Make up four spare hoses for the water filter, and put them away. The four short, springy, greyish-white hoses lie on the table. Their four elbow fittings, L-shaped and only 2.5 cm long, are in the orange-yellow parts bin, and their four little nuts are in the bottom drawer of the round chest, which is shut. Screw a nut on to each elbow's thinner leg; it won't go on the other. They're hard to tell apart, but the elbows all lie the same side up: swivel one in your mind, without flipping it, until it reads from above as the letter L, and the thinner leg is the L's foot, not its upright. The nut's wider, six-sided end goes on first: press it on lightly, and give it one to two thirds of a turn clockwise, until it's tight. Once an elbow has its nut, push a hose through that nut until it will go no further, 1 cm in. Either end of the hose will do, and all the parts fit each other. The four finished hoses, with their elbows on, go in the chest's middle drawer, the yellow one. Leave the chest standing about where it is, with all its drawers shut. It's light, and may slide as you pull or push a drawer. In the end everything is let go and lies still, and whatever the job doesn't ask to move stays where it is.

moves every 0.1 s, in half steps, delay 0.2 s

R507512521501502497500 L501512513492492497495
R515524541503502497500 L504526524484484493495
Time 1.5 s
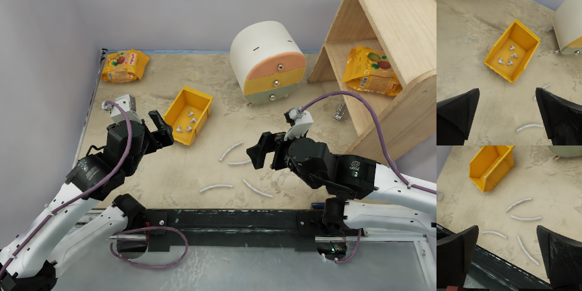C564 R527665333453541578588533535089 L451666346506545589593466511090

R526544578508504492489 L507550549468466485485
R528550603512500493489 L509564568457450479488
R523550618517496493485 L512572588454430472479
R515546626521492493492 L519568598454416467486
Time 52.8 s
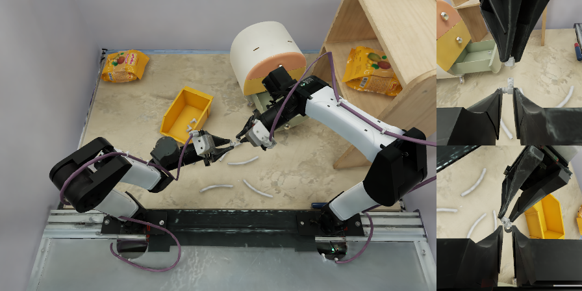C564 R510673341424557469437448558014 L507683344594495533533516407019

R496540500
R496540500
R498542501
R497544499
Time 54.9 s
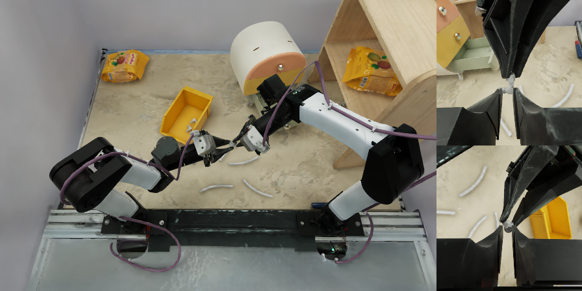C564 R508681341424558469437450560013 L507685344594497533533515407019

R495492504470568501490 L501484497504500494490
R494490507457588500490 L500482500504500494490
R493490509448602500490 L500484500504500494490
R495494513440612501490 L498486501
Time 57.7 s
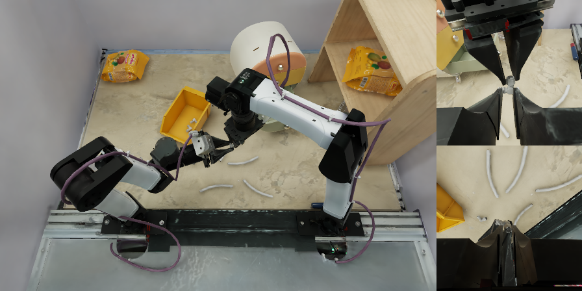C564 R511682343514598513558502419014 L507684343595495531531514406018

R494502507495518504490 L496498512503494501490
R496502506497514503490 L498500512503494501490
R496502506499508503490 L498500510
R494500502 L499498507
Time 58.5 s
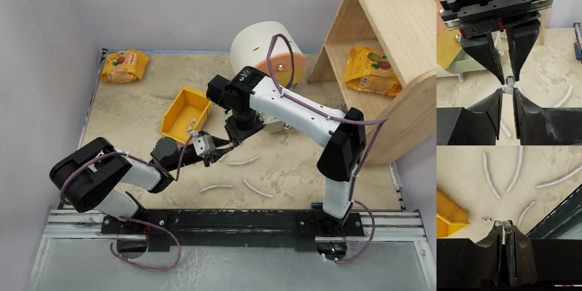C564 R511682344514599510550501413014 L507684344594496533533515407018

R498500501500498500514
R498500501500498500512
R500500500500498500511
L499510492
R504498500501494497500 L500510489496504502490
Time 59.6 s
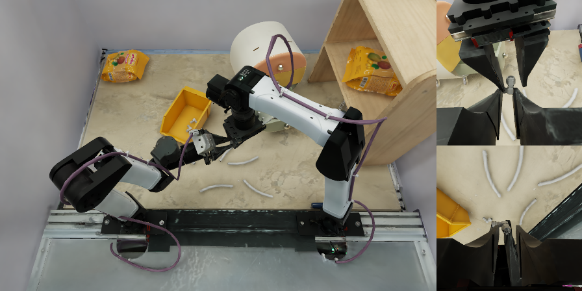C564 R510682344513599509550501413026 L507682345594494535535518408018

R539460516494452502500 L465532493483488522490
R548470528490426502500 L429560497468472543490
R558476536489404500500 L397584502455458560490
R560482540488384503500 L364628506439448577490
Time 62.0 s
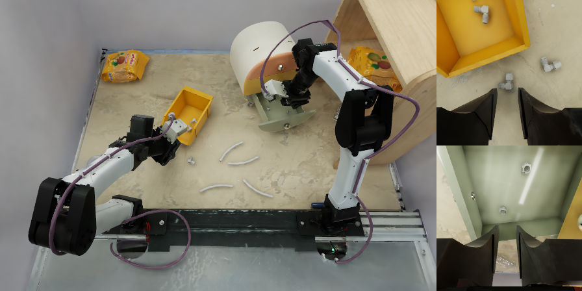C564 R561702391474597500470492595026 L455714351543577547570505429036

R488488488499496509500 L490496461490500502500
R488488486499498509500 L498466484501500497500
R489486485499498507500 L503442503508502494500
R490488487500498506500 L517434551501502493500
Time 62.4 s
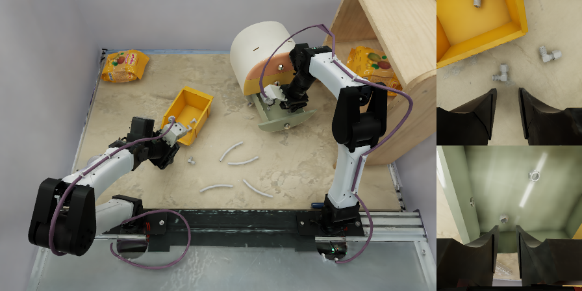C564 R560704390473596498467493594026 L453713348541579545570504429036

R494484492 L530430594495504493500
R498482494 L547444625488506492500
R497482499 L556466630482506492500
R500486500 L573488619481508491500
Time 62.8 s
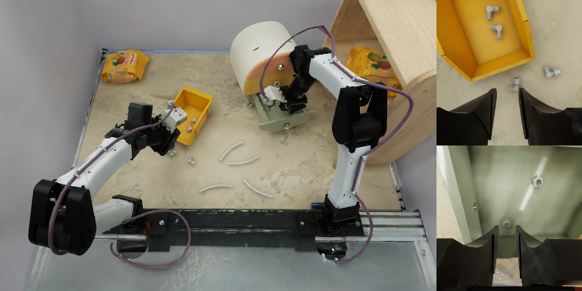C564 R559704389471596497467493594026 L457702364543576548569507428036

R502496499 L587494616483508490500
R504504498 L588528587476508490495
R501506497 L578556557471504493495
R501506497 L548576511466500497500
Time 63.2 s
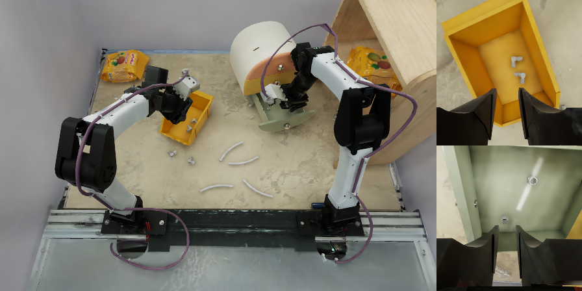C564 R559702389470595499467490594026 L466700385545578545567504426036

R501506497 L526580479463498500500
R501504497 L510550468471498499500
R501504497 L506522472480498498500
R501504497 L506500478488498496500
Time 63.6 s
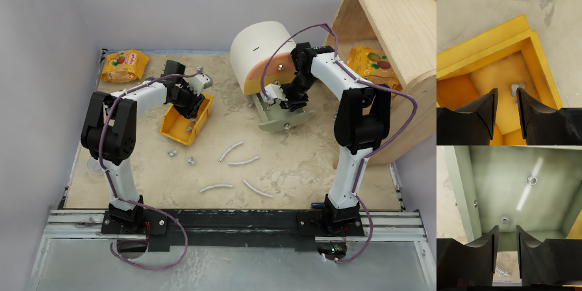C564 R559702389470595499467490594026 L473713391544583533565496424032

R504504498 L508494482490498496500
R504504498 L508494482490498496500
R502504499 L508494482490498496500
R501504497 L507496484491498495500
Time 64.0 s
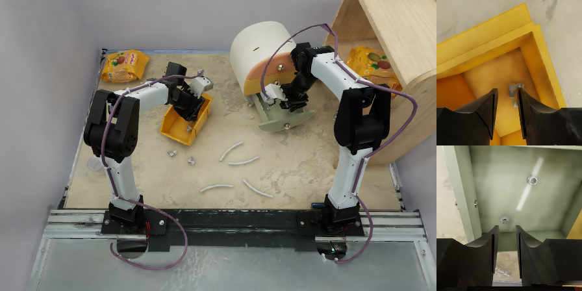C564 R559702389470595499467490594026 L473714390544584532565495425032

R500504500 L505496487493498494500
R502504499 L504496490
L502496495
hold
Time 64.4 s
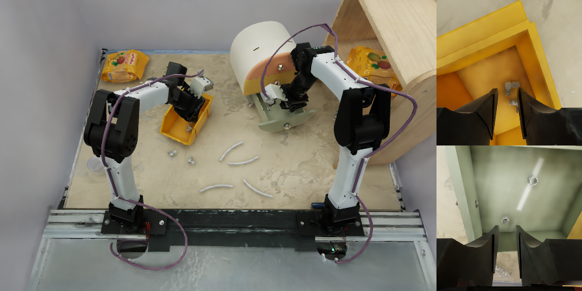C564 R559702389470595499467490594026 L474714388545584529566490426032

hold
hold
hold
R499512498496500500500 L503504501499502498500
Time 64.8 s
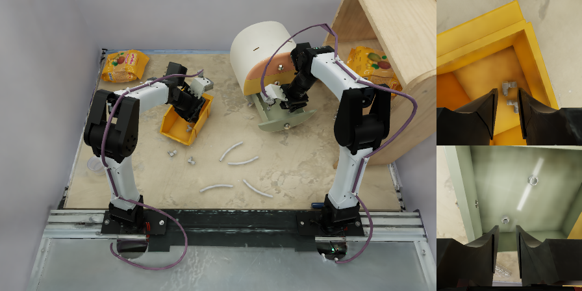C564 R559702389470595499467491594026 L474714388546584528566489426032

R500520496493500499500 L510512502498502496500
R498526496491500499500 L510518502
R499530498491500499500 L509526501497502497500
R500524500493500499500 L506528504
R499516503 L503532503
R497510503 L503534501
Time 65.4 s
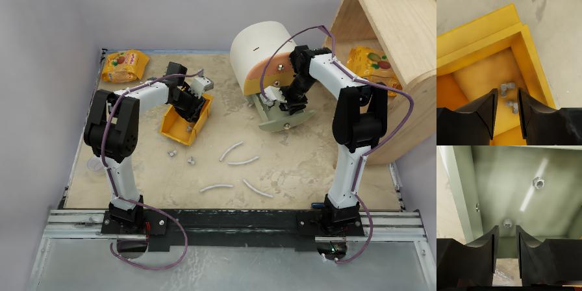C564 R559706388471596495467495594026 L475713388548583528565488425032

R497508503 L501534502494500500500
R500506504 L500532500
R500506504 L500532500
R500506504 L501526502
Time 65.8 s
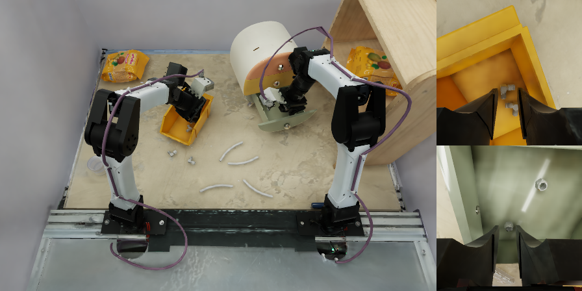C564 R559707388471596494467496594026 L476715388548583527565487425032

R499506503 L501524502
R500506504 L501522502
R500506504 L501522502
R500504504 L502520504
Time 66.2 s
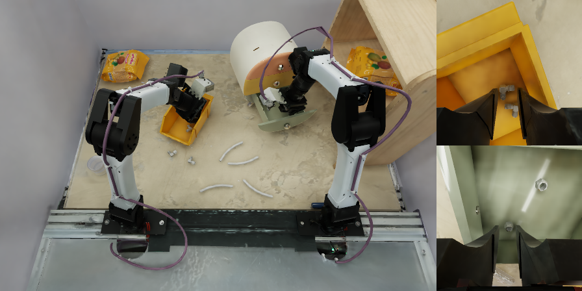C564 R559707388471596494467496594026 L476716388548584526565486425032

R498500505 L502510506
R498498505 L502504506
R498498505 L500504504
R500498504 L498504501
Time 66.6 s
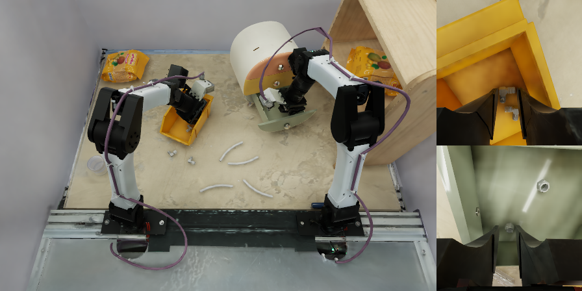C564 R559708388471596493467497594026 L476717388548584526565485425032

R500498504 L497504499
R500498504 L499504498
R500498504 L499504498
R499498503 L499504498
L497504499
L497504497
L497504499
R501498502500502500475 L499504498501500502469
R501498502500502500475 L499504498501500502469
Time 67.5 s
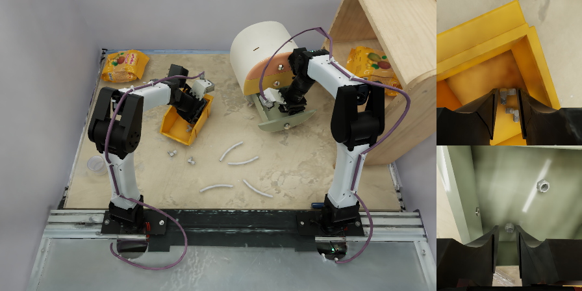C564 R559708388471596493467497594026 L476718388548584526565486425032

R501498502500500500485 L497502497499500503480
R499498503500500500487 L496502495499500503482
R499498503500500500487 L496502495499500503482
R499498503500500500487 L496502495499500503482
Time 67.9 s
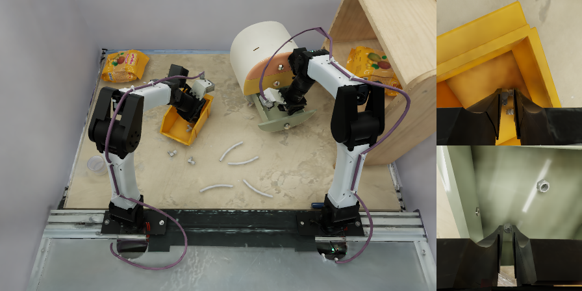C564 R559708388471596493467497594014 L476718389548584526565486425019

R499478503505500502490 L495478498504500500490
R499456503510500502490 L494456500508500499490
R495422498519498505490 L495418498511496495490
R489388494528498506490 L498382496513492495490
R464364465530488505490 L506362493499482487490
R438360435524480505490 L512358493485472480490
R418382400512472502490 L520364485457458470490
R412408376499470498490 L528376463433448463490
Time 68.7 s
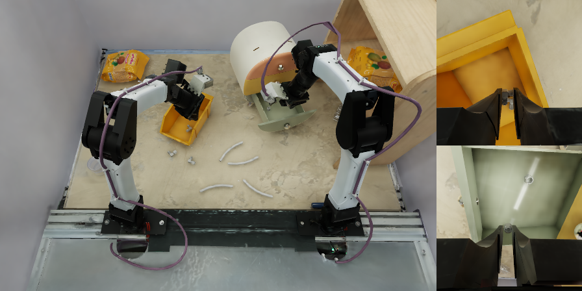C564 R555692388468595507463481591014 L476705389549582529569485429019

R421424366493470494490 L536386440410438461490
R429426365492472492490 L542404424393430462490
R433424363495470493490 L555428402380428467490
R434420365500468496490 L566436388376426473490
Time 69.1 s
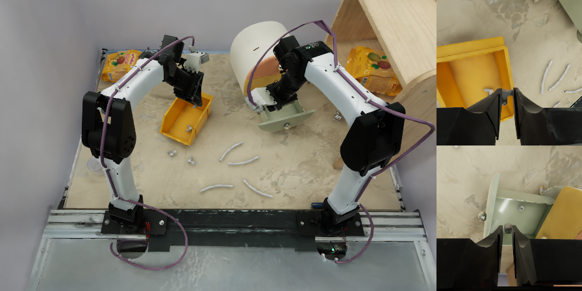C564 R538680372468595501446481582014 L482688387555581519579457457019

R436426362503460497490 L583446377377424479490
R439434358503456497490 L597452373378424488490
R454460374503456497490 L615466364378424494490
R466482391503458497490 L619484358377424501490
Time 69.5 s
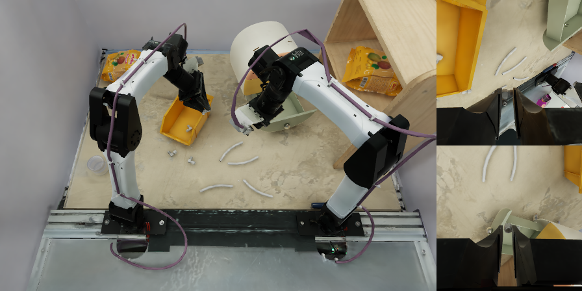C564 R523671352469595494428481566014 L491684374559581495580442515019

R489510431503474497490 L612492363385426509490
R504534462502484495490 L610482379396430510490
R515530485502494495490 L594466414422440506490
R509514496504496498490 L576460438438448502490
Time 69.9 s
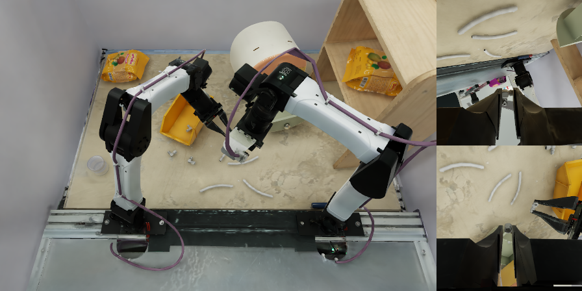C564 R517670339472595489418482554014 L506690354557576470573469561019

R506498500505496502490 L548456469462464496490
R508496499 L526456489478474494490
R509496496 L510454498490484491490
R509496496 L505456496494492492490
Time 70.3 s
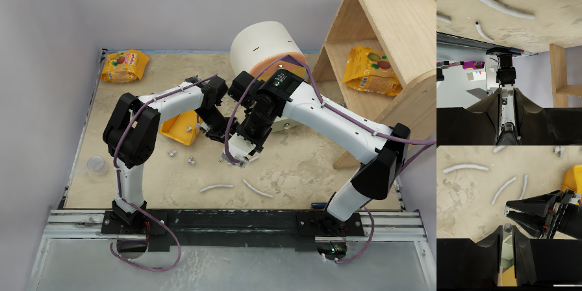C564 R517673339473596489417483553014 L517691344560571462558495581019

R508496494 L501456491496496491490
R509496496 L500458489496498491490
R506498498 L500462489498498490490
L499474492497500493490
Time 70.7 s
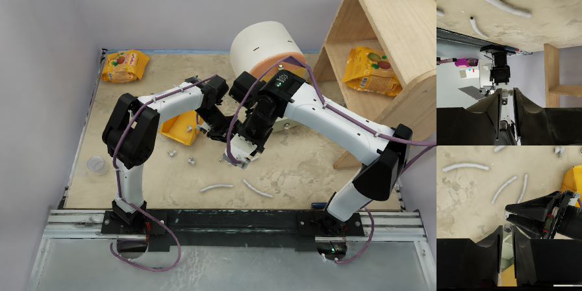C564 R518672338473596489416482551014 L518689345562569463555495583019

L498492494
L497506499
L498510501
L496510502
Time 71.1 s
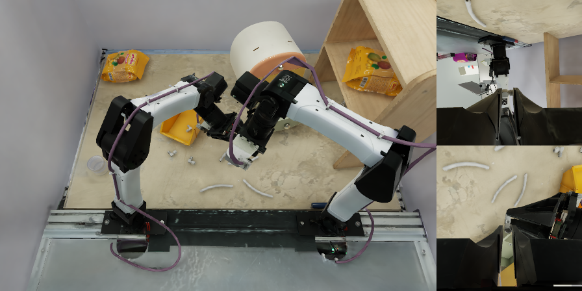C564 R519672338473596490416482551014 L518684344565566463555493583019

L496510502
L496510502
L499510503
L499510503
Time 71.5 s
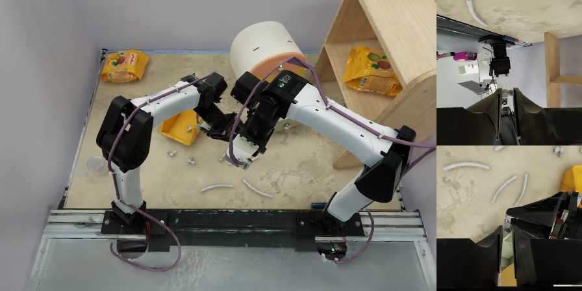C564 R519672338473596490416482551014 L518684343565566462555494584019

L501506502
hold
hold
hold
